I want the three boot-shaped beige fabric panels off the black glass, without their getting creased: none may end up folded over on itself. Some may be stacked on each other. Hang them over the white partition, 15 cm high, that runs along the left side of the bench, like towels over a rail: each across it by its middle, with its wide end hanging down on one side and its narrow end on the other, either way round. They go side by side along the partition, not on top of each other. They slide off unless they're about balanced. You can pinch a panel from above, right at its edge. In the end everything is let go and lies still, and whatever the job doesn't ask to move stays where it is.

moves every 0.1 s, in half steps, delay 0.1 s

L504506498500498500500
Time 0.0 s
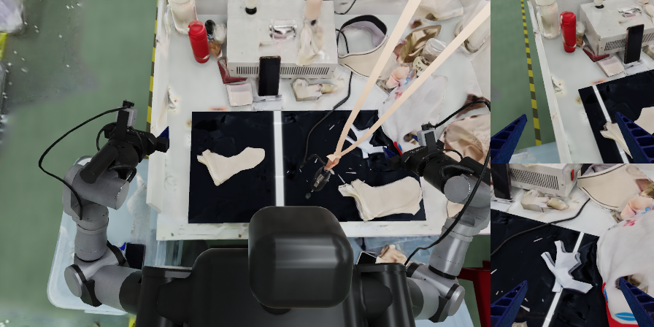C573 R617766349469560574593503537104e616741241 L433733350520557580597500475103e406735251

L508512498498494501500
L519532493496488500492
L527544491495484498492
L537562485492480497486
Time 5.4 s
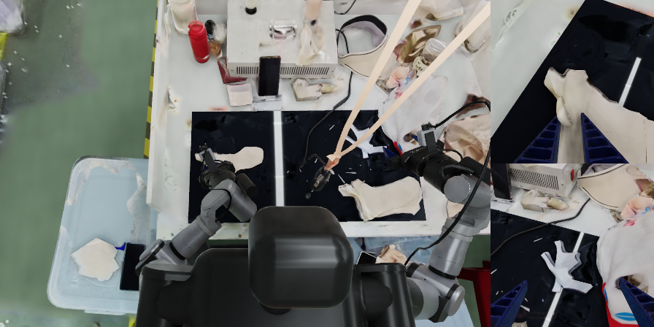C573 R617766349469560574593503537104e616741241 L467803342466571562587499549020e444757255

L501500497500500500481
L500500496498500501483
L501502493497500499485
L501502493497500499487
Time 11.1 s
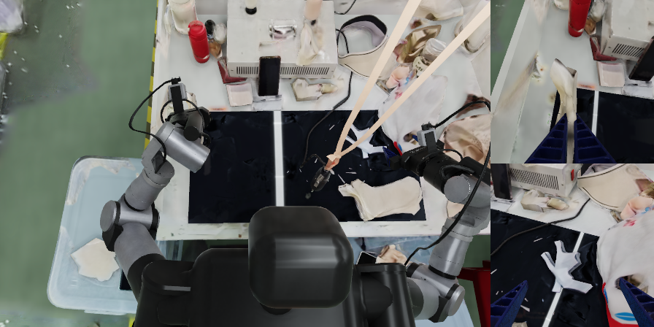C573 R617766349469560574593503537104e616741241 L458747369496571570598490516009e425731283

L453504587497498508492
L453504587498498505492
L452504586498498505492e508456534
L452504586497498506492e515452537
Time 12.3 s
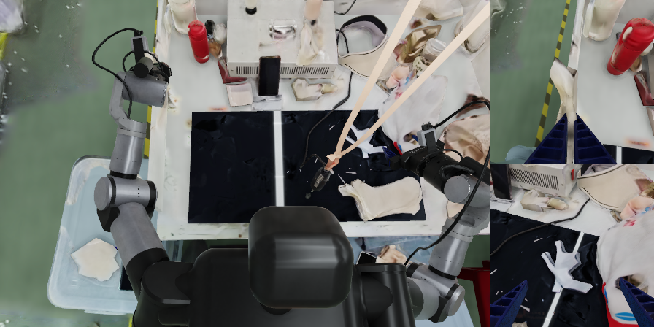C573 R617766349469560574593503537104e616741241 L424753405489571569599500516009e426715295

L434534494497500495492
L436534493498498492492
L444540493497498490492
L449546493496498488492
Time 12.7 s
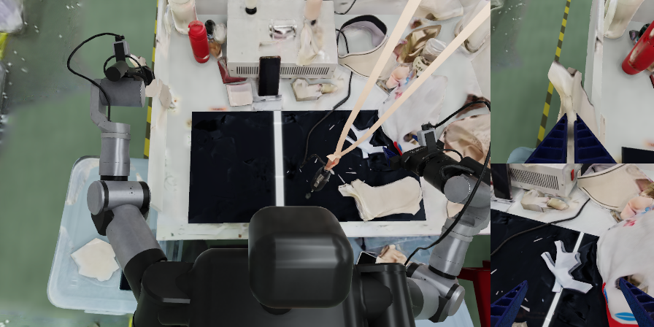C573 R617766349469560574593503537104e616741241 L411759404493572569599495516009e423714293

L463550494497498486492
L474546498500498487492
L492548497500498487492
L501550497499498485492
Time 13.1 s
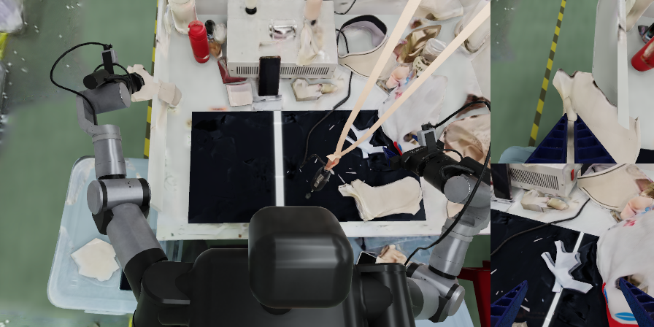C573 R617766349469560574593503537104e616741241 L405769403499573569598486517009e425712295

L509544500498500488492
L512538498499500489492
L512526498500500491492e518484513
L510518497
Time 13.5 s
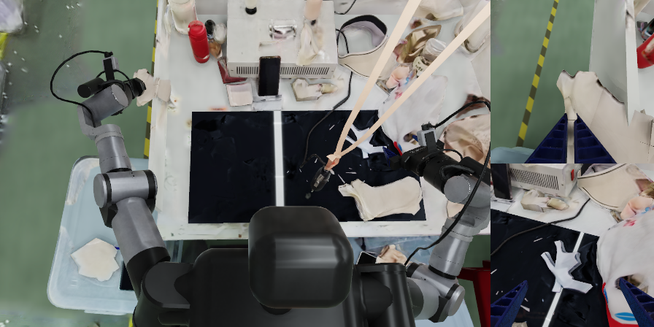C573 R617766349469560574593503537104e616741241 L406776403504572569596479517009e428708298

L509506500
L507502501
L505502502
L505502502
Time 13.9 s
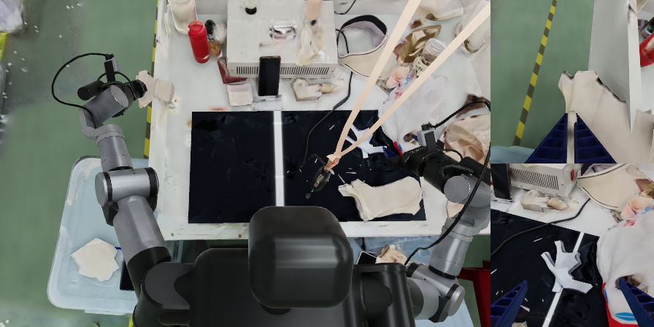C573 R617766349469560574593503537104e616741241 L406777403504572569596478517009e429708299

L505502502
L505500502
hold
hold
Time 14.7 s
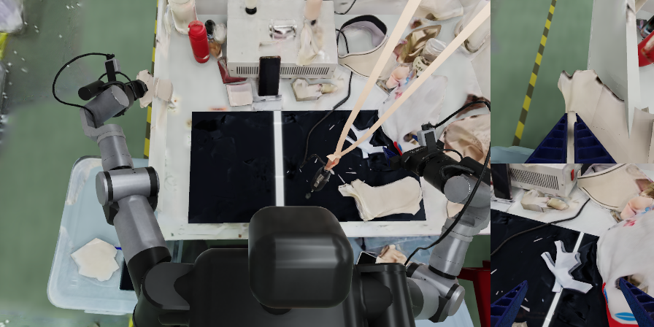C573 R617766349469560574593503537104e616741241 L407777403505573569596478517009e430707299

hold
hold
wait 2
L500500500500500500524
L500500500500500500524
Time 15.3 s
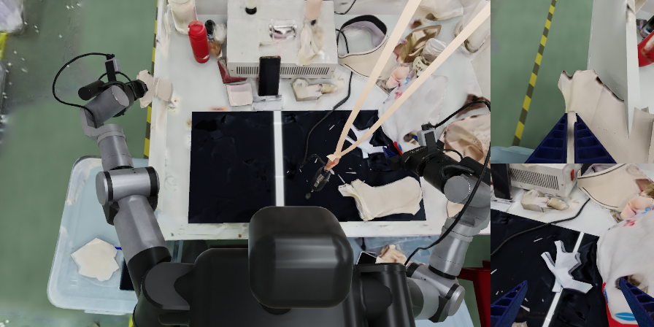C573 R617766349469560574593503537104e616741241 L407777403505572569596478517011e430707299

L500500500500500500517
hold
hold
hold
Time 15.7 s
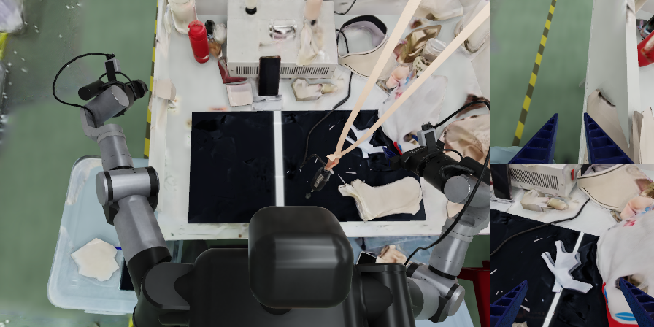C573 R617766349469560574593503537104e616741241 L407777403505572569596478517031e430707299

hold
hold
hold
L498492501
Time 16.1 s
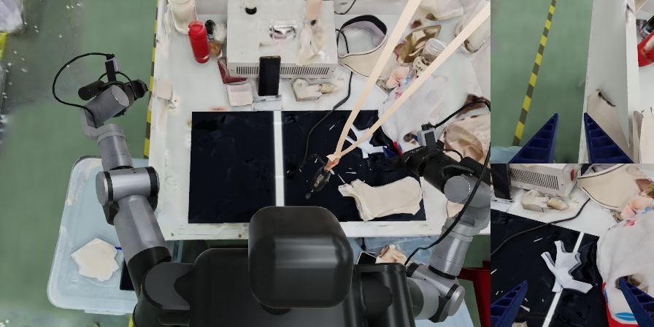C573 R617766349469560574593503537104e616741241 L407777403505572569596478517031e430707299

L497482499499500503500
L494464501498498505500
L496466497501498506500
L501452497503500510500e456560458
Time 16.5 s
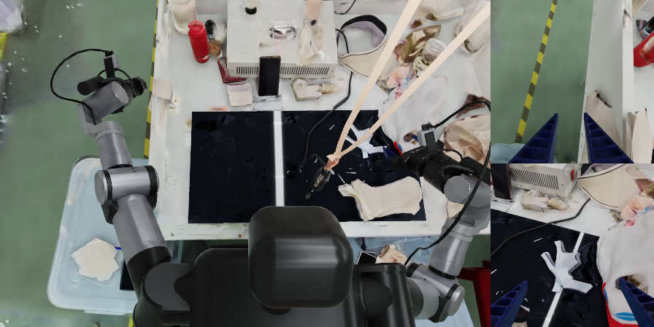C573 R617766349469560574593503537104e616741241 L407769405503572569596479518031e427708297

L508454471499502516500e448558448
L517436467500500518500
L532450445499500521500
L543460431498500519500
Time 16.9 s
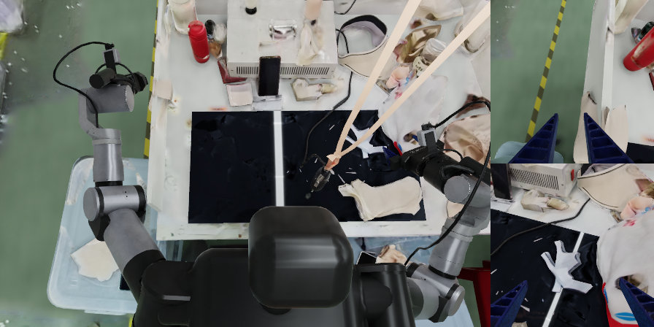C573 R617766349469560574593503537104e616741241 L410760399495573569597488519031e420716289

L553478419495502516500
L557484414493502513500
R500500500500500500460 L559498409488500506500
R500500500500500500460 L557502410486498503500
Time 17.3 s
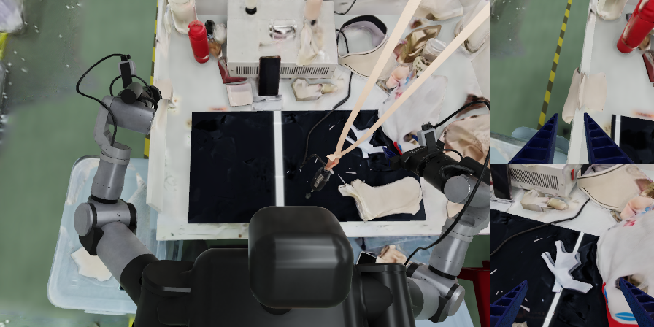C573 R617766349469560574593503537097e616741241 L422754383489575566598498520031e414722281

R500500500500500500460 L555506411487498500500
R500500500500500500461 L557508410486498498500
R500500500500500500474 L548510419486498498500
R500500500500500500489 L543508431487500497500
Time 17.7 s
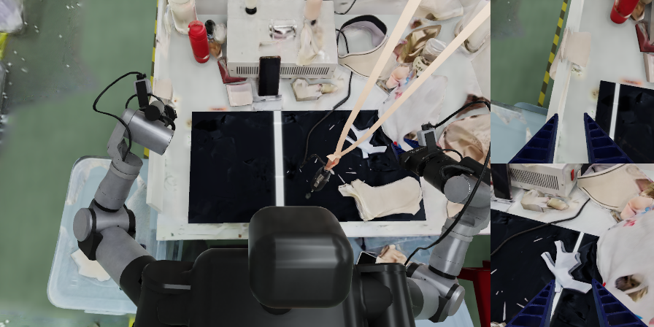C573 R617766349469560574593503537038e616741241 L433754366488581558598499522031e412724278

L529508451490500498500e479478495
L517506468494500501500e473466496
L502500486
L503500496
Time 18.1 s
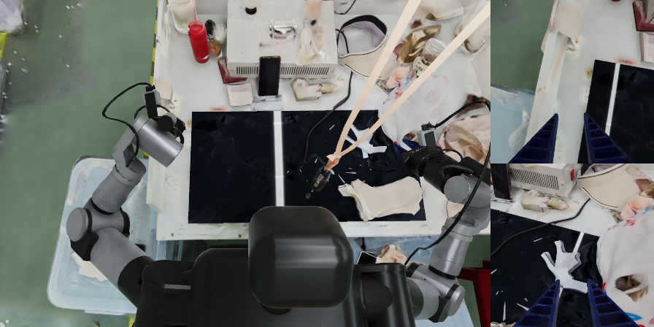C573 R617766349469560574593503537032e616741241 L439755357489584553598500522031e410721277

hold
hold
R503506496499502498500e502498495
R505520484494506492500e510492479
R506540468485508485500e518482461
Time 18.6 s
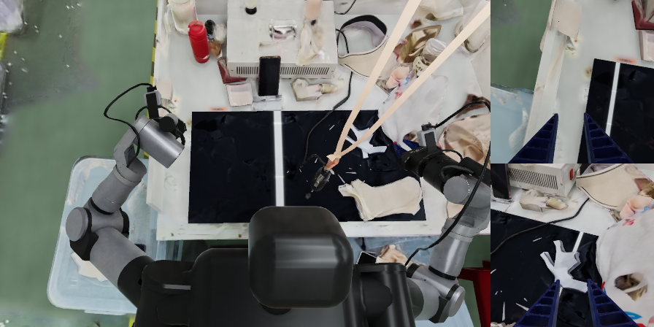C573 R618768348472562574594501534032e617739238 L439755356488584553598500522031e410721277

R500556453483508480500e524472447
R486566438483508480500e526462433
R463574420482504482500e526454428
R442574409483498489500e525448431
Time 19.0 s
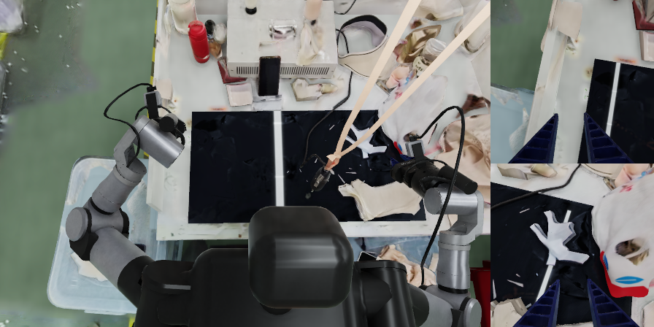C573 R617778338485572568596493528032e621734229 L439755356488584553598500522031e410721277

R422570401483496498500e522444437
R412562395484494504500e517444446
R410548400486492507500e513448455
R424534418488494508500e509458469
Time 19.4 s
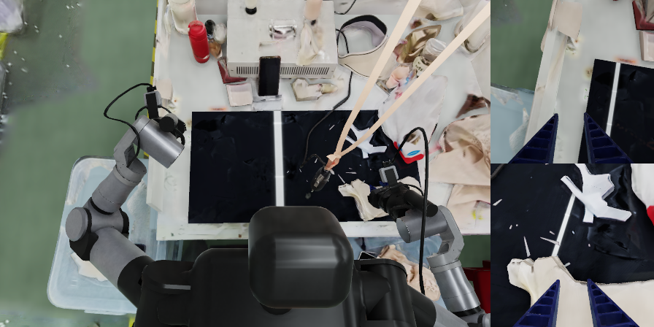C573 R602791319485579559595495530032e625723217 L439755356488584553598500522031e410721277

R451518449495496507500e506474481
R479508477e502488490
R496502493
hold
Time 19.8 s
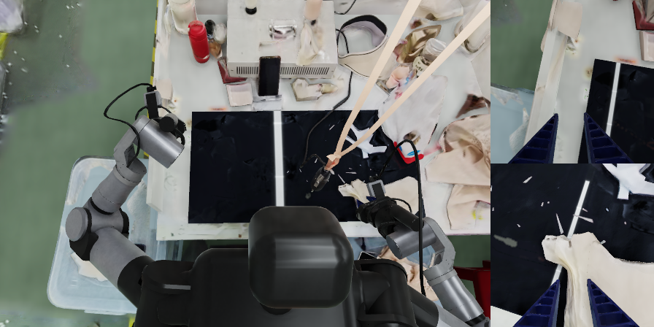C573 R594795310481581556595500532032e626718213 L439755356488584553598500522031e410721277

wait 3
R498504501
R499510503497500499500
R497510504
R499512503
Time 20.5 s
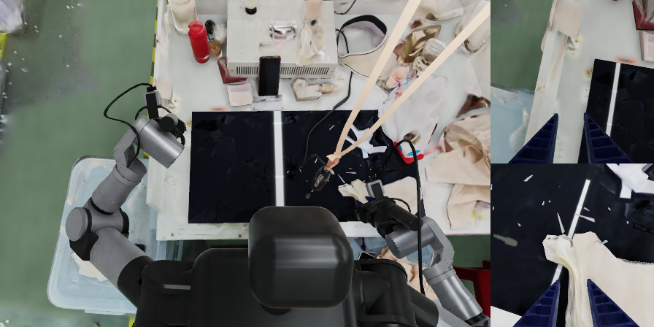C573 R594796310481581555595500532032e626719213 L439755356488584553598500522031e410721277

R501514502
R501512502
R501512502
R500514500
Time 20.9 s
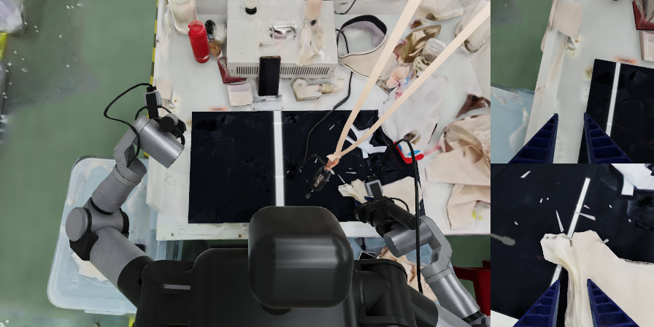C573 R594798310481581555595500532032e626720214 L439755356488584553598500522031e410721277

R500512500
R500512500
R500512500
R500512500
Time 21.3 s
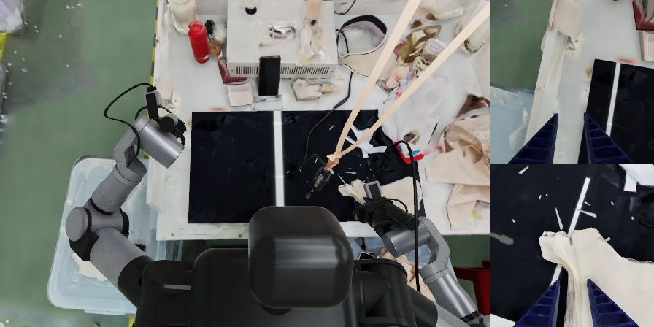C573 R594800310481581555595500532032e625721214 L439755356488584553598500522031e410721277

R500500500
R500500500
hold
hold
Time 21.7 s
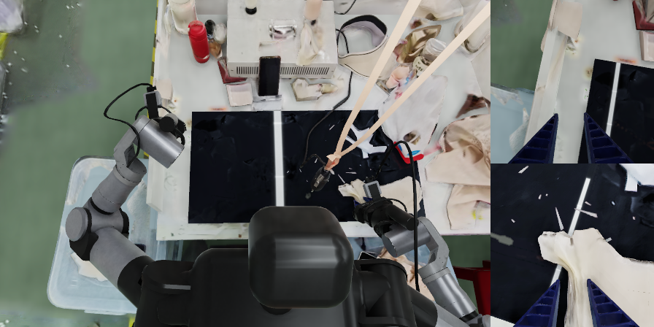C573 R593801311481581555595500532032e625722214 L439755356488584553598500522031e410721277

R500502500500500500468
R500502500500500500468
R499502498500500500482
R501502497500500500492
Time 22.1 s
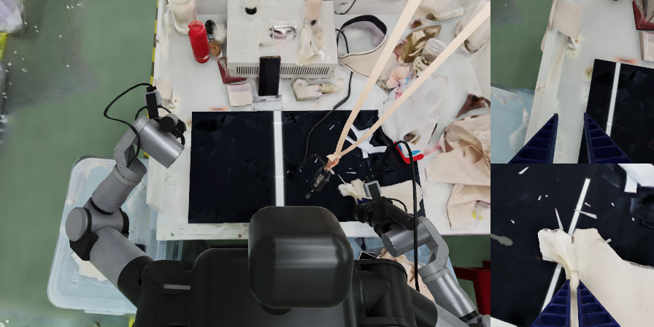C573 R593800311481581556595500532009e625722214 L439755356488584553598500522031e410721277

R502502499500500500492
R502502499500500500492
R500484500499500503492
R500466500498500505492
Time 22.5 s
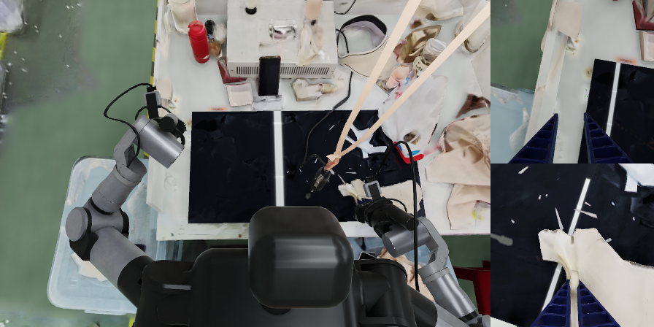C573 R593800310481581555595501532009e625720214 L439755356488584553598500522031e410721277

R497438481498498517492
R492422459497498529492
R496414457499498528492
R494412463498500526492
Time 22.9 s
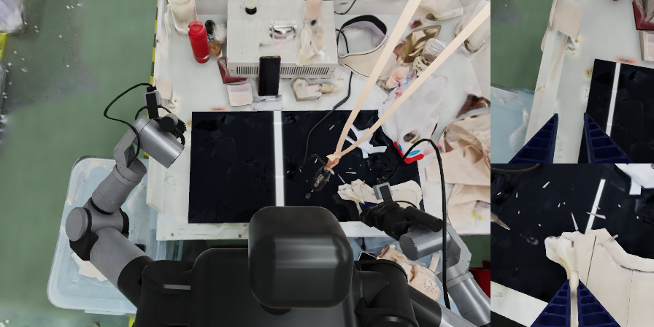C573 R591788304467578552593517533009e629707210 L439755356488584553598500522031e410721277

R488412468498500526492
R483414468498500526492
R479418468498502526492
R474420471498500526492
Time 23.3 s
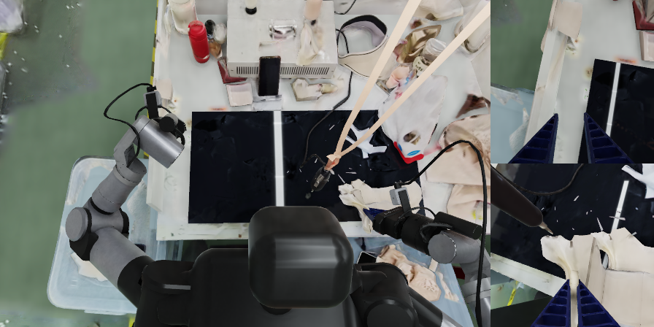C573 R587768296449570550586540532009e626697201 L439755356488584553598500522031e410721277

R460428471498500526492
R452438473496500527492
R469466484499500516492
R494490497
